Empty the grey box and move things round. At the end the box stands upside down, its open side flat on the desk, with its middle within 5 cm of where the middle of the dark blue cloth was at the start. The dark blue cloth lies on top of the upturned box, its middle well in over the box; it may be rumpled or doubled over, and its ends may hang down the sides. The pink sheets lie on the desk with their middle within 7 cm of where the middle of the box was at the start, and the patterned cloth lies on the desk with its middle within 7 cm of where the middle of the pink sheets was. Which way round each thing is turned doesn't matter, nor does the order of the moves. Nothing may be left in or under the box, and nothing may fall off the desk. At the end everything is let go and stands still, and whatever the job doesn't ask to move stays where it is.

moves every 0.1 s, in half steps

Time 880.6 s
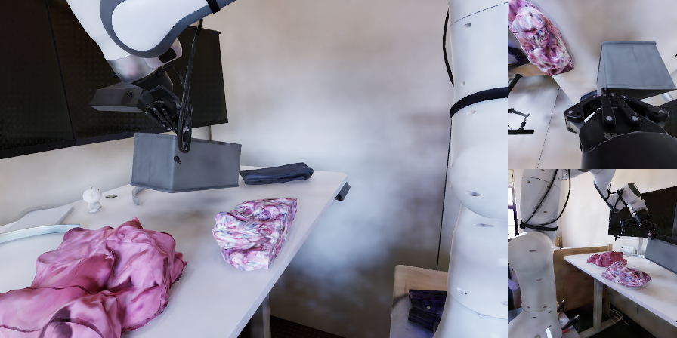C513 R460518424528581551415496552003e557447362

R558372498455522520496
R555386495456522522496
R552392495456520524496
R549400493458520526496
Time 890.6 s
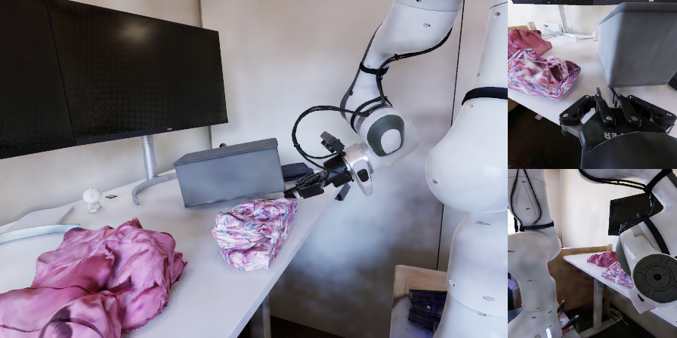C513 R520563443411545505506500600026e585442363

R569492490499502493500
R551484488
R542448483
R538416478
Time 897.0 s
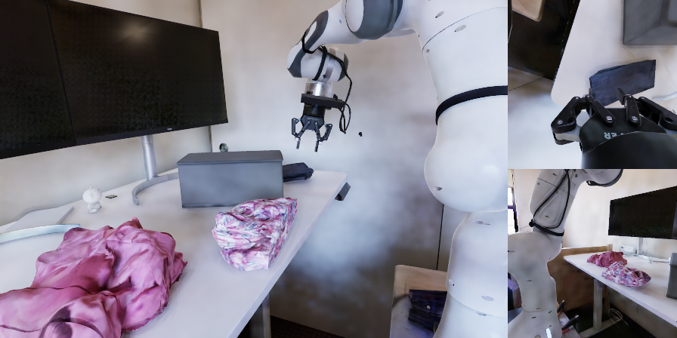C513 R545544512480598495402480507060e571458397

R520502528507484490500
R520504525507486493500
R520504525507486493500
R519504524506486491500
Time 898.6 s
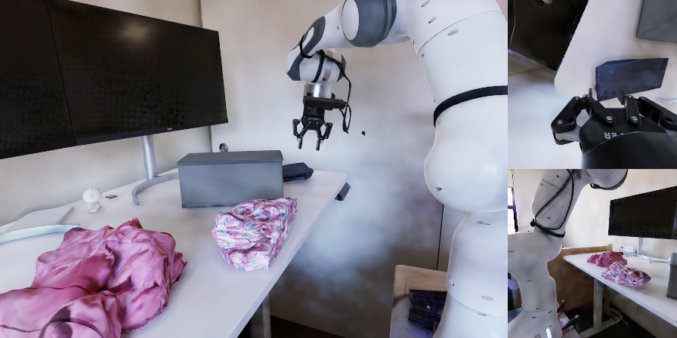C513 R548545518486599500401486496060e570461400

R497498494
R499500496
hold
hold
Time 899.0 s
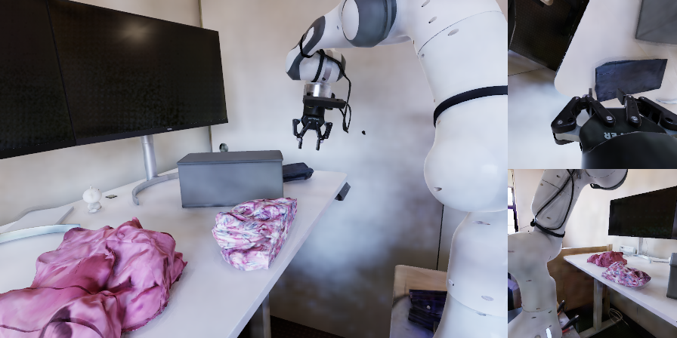C513 R548545518486599499401486496060e570461401

hold
R486528503500492500500
R475554509500486500500
R476578510501486499500
R483592514503492500500
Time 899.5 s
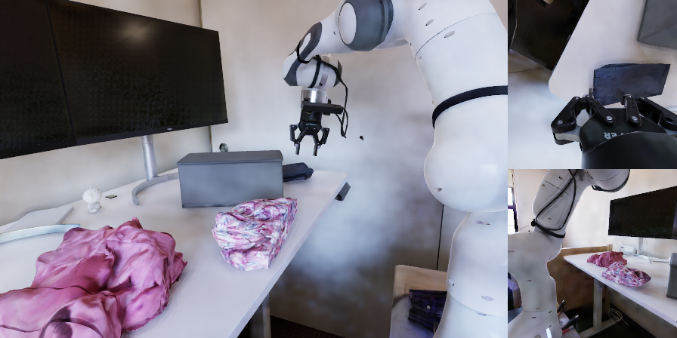C513 R545549517486599496401486491060e569462402

R492592517506496500500
R497588514
R497572509506500503500
R497556506506500503500
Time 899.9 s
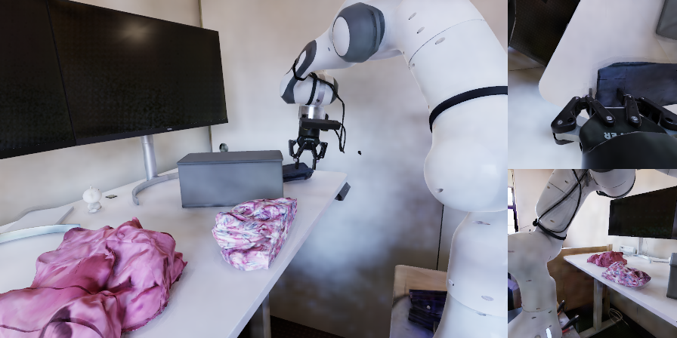C513 R545563518488599496401488489060e567467406

R496532504506502506460
R496516504506502506460
R496508504506502506460
R500508503506502506460
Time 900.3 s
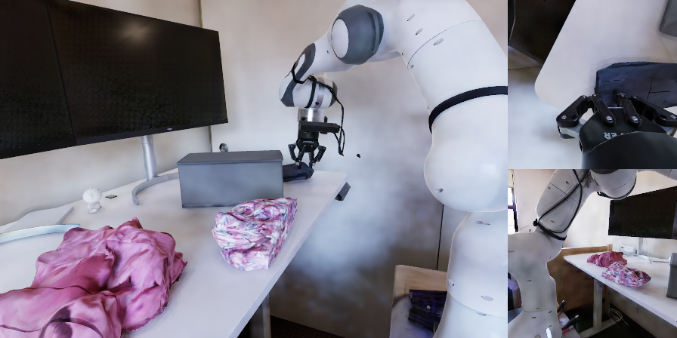C513 R544565519488599496401488488037e567468407

R501514501504502504463
R497516500504502504472
R493518496504502504482
R490520496504502504490
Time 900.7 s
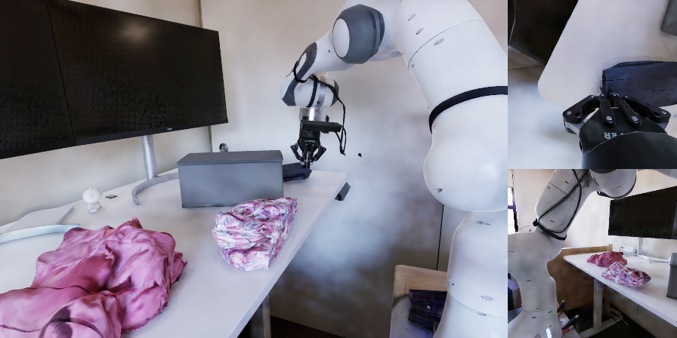C513 R545565519488599497401488489009e568467407

R491518497504502504490
R490518496503502506490
R491516494
R491516494
R491516494
R491516494
R483472489503502508490
R473426485503504514490
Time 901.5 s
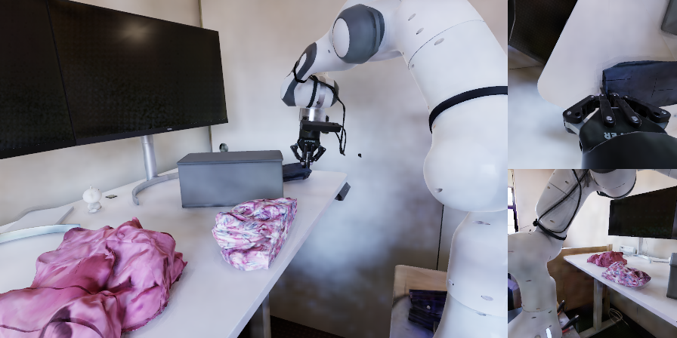C513 R545564519488599497401487489009e568467406

R464382476503504517490
R462346471500506520490
R462324465499506521490
R473364471499508516490
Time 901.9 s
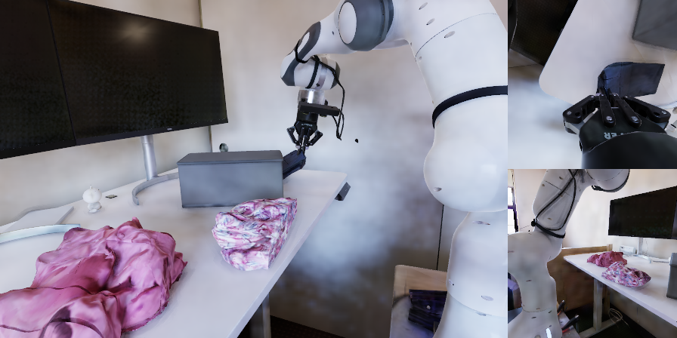C513 R540546517481598498403481489010e569462401

R474370472499508516490
R473372473497508517490
R466356472496508518490
R464338473496508518490
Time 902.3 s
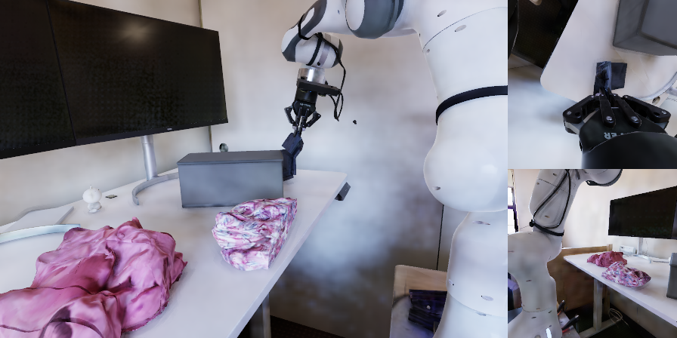C513 R536529514475597498404475490010e571458397

R466328472497510520490
R467326473497510520490
R469328475497510520490
R467330476497508520490
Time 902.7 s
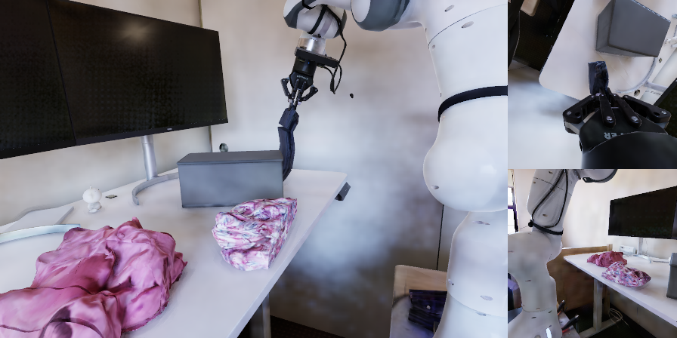C513 R532506510468595499406468493009e573456394

R466332478497508520490
R462334476497508520490
R456336476497508520490
R440350469497508520490
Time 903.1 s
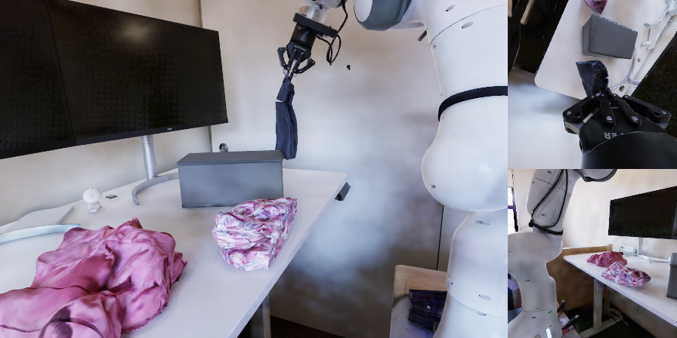C513 R527483506460592499408460495009e574456395

R426364464497508520490
R416400460497506517490
R415426455497506514490
R426450461497506511490
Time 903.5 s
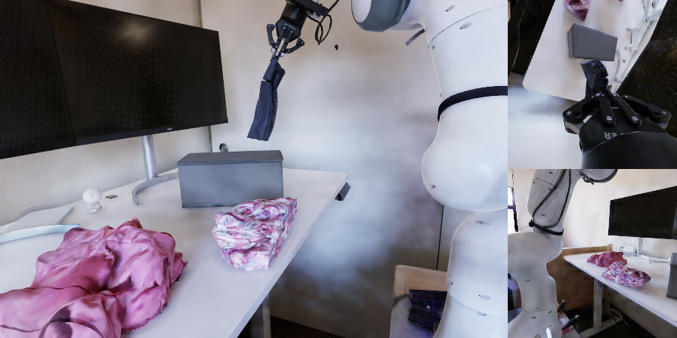C513 R516469500454589499411454496009e573456395

R426464453499506510490
R423468447499506510490
R427472448500508511490
R427478443500508511490
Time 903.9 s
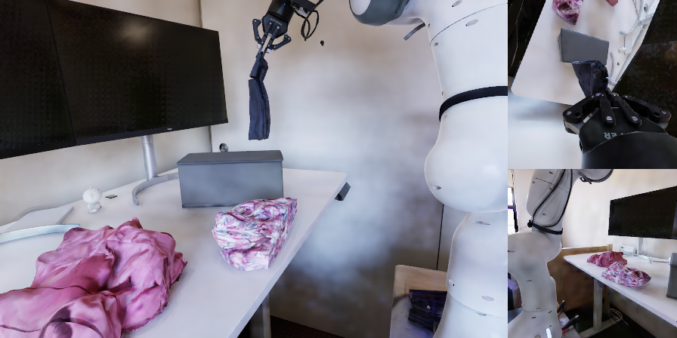C513 R504467494452588498412452496009e571454391

R427486440500508511490
R436490443499508510490
R434492438499508510490
R433492437500508508490
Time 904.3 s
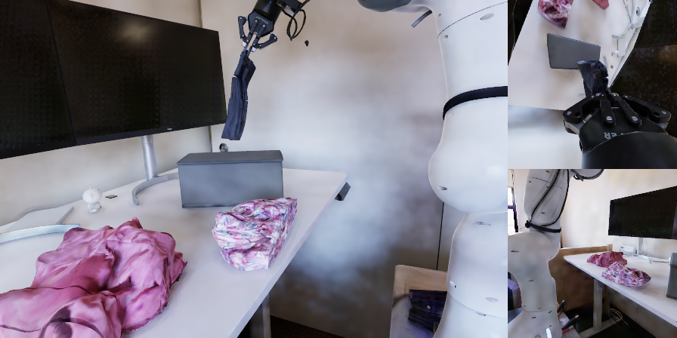C513 R494467487449586497414449497009e570451386

R440492444500510508490
R439494440501510507490
R437494441501510507490
R443494444501510507490
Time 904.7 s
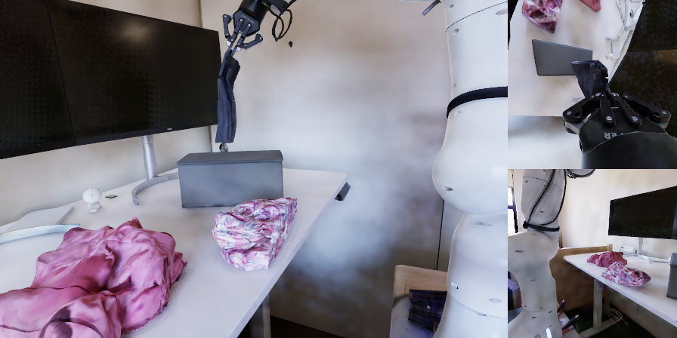C513 R482467479446584497416446498009e569448379

R442494442501510507490
R443494444501510507490
R447494448501510507490
R466492461503508506490
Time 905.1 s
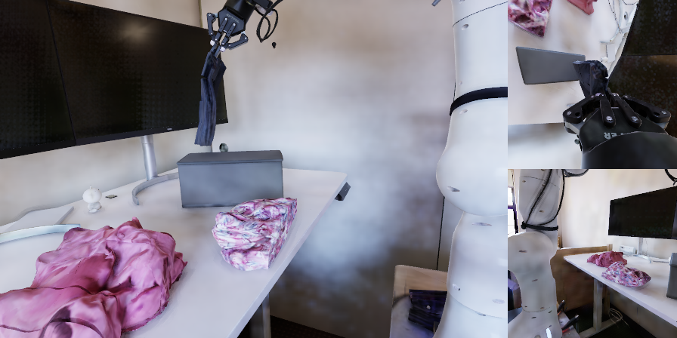C513 R472467471444583497417444499009e569447375

R474492469503508506490
R480492475501508504490
R481490476501510504490
R480490478501510504490
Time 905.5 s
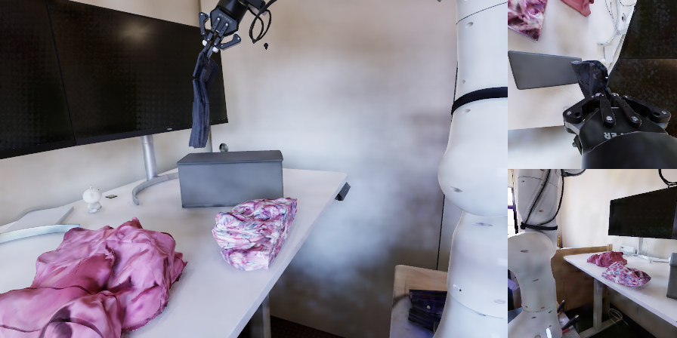C513 R467468467443582497418443499009e569446373

R483490480503510503490
R487490482503508503490
R490488485503508503490
R491488486501508504490
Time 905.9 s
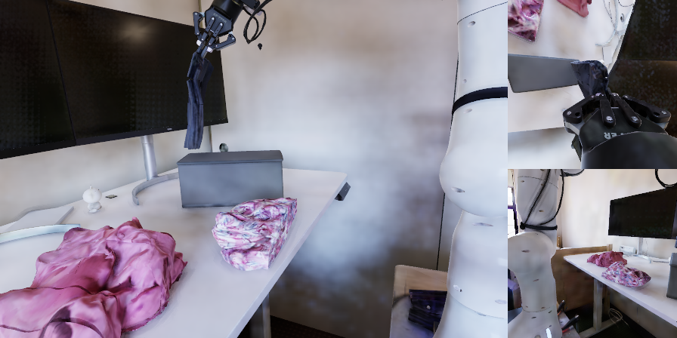C513 R464468465443582498418443499009e569446372

R491488486501508504490
R494488489501508504490
R497488492501508504490
R501488493503508503490
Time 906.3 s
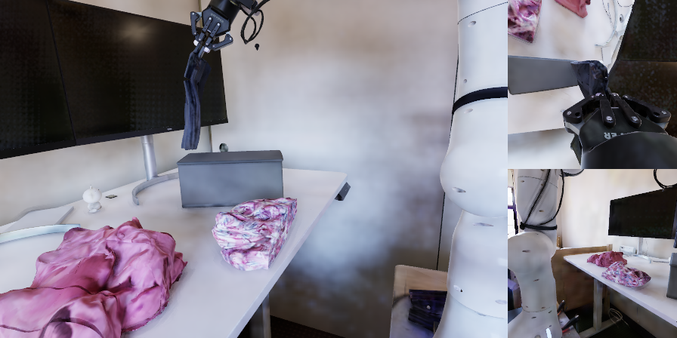C513 R462468464443582497418442499009e569446372

R504486496503508503490
R504486496503508503490
R504486496503508503490
R506490494503508503490
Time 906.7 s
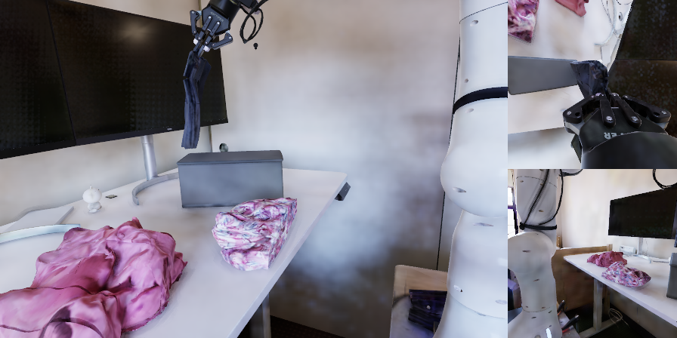C513 R462467464442581499419442500009e569446371

R506494494
R504498496
hold
R500502503
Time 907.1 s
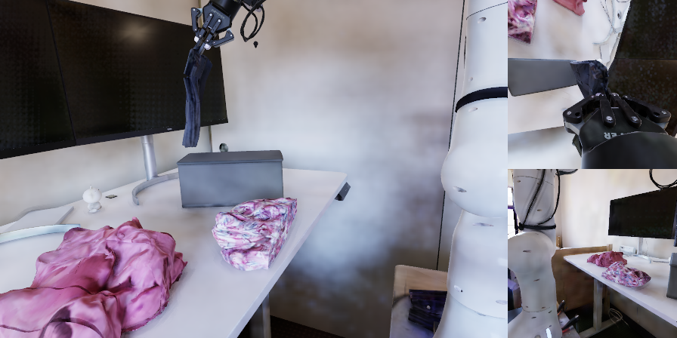C513 R463466463441581501419441502009e571445369

R497502506
R497502506
R497500506
R497500506
R497500506
R497500506
R497500506
R497500506
R499498504
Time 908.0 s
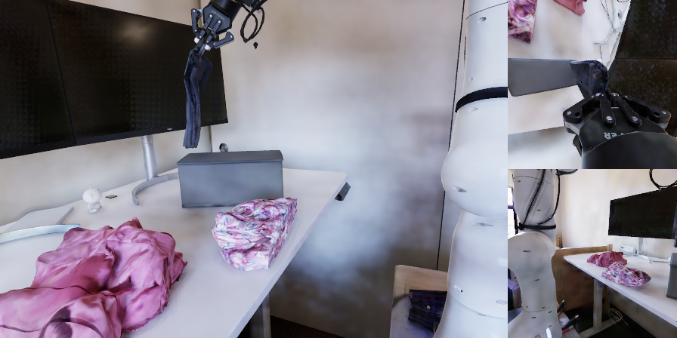C513 R463467463441581501419441502009e571445369

R499498504
R499496504
R497496503
R499496501
hold
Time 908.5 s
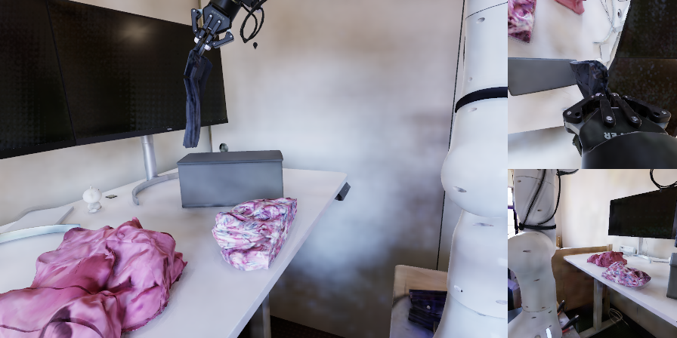C513 R463467464441581501419441502009e570445369

hold
hold
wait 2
R523522497499498493490
R544544495497500489490
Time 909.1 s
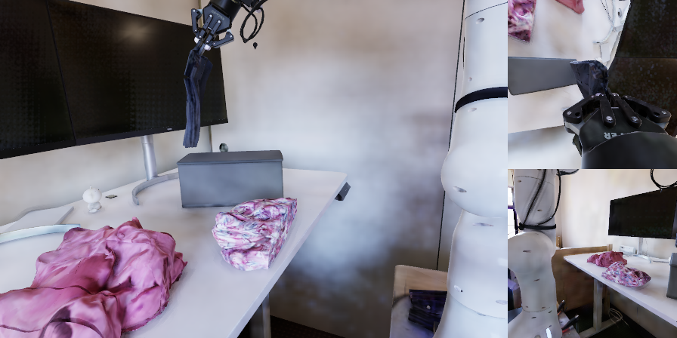C513 R464467464442581502419442502009e570445369

R559562494498500484490
R575570487498500482490
R588568479497498480490
R593560474497498480490
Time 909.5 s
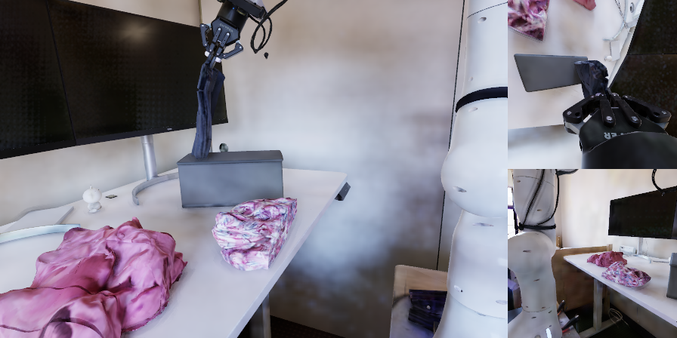C513 R470475467448585502415448503009e571445369

R602556468497498480490
R606564467496498479490
R603570467496498479490
R600578467496498479490
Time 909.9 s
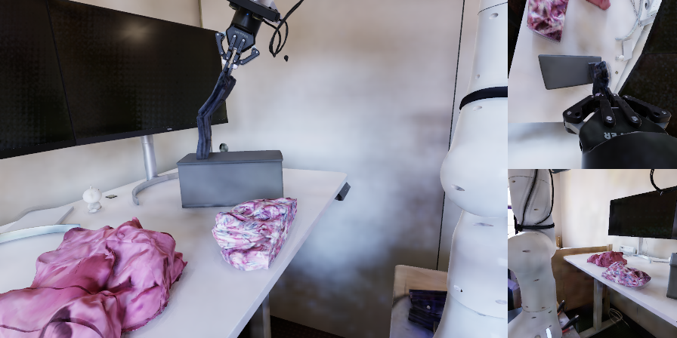C513 R482481466456590503410456504010e575443366

R596582465496498479490
R590580465497498480490
R586580464497498480490
R585582465498498482490
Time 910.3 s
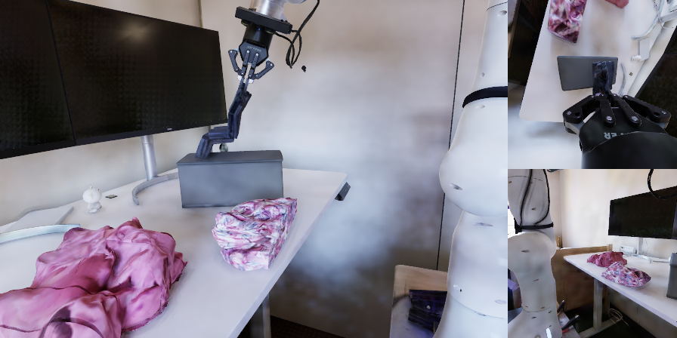C513 R494493465467594501406467505010e578442363

R579578468498498484490
R576582471500500486490
R573584474503500486490
R566582475503500486490
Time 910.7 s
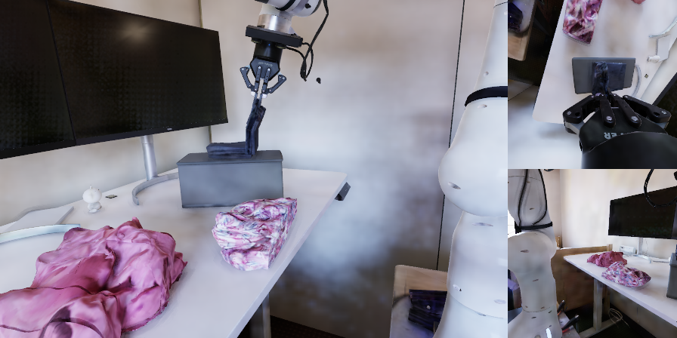C513 R503504464475597500403475506010e580442361

R563586475503498489490
R559592474501498487490
R555588476501498490490
R549582476501498490490
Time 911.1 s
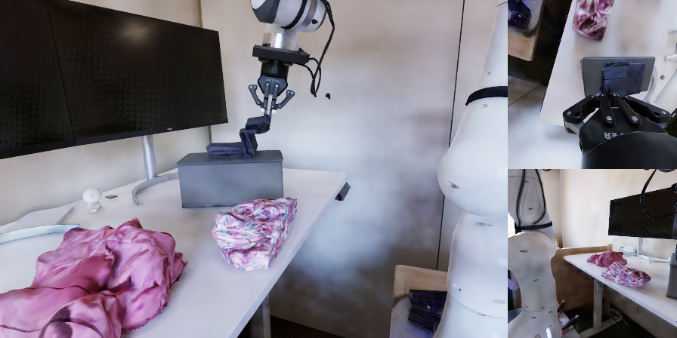C513 R509515464481598500402481507009e581441360

R546572476501498493490
R542562477503498494490
R538554476503496494490
R535546476501496496490
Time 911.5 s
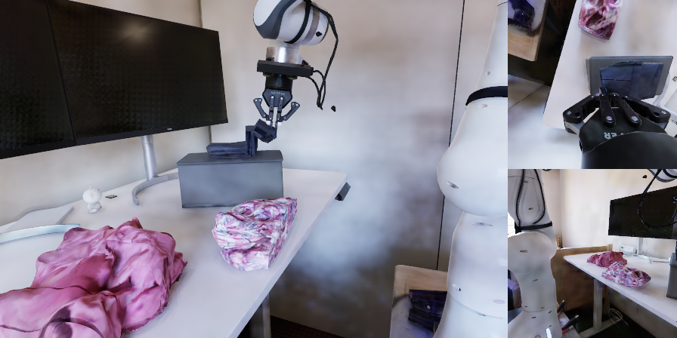C513 R513523464485599500401485507009e581441360

R530536476
R525532477
R524530479
R522530477
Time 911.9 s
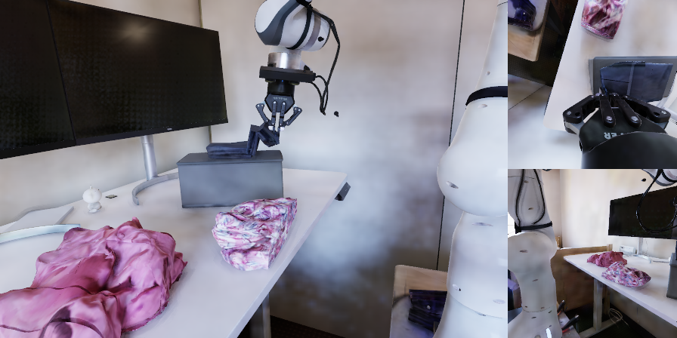C513 R515526464486599500401486507009e581441360

R522532477
R521532479
R521526479
R518520479
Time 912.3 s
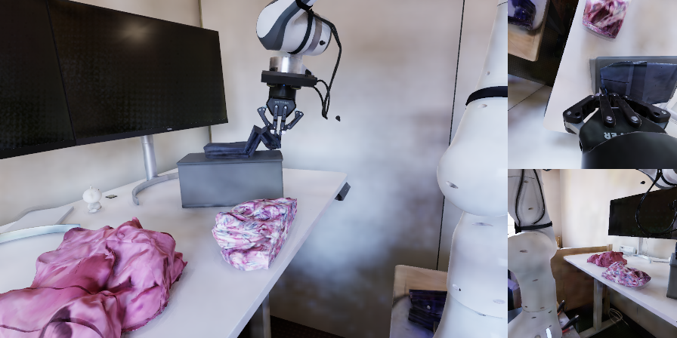C513 R516529463486599500401486507009e581441360

R515516479
R514512480
R514510480
R514508480
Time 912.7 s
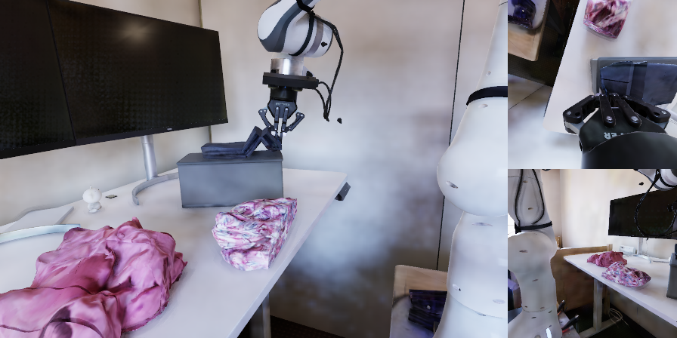C513 R516530463485599500401485506009e582441359

R511506483
R507504487
R501502493
hold
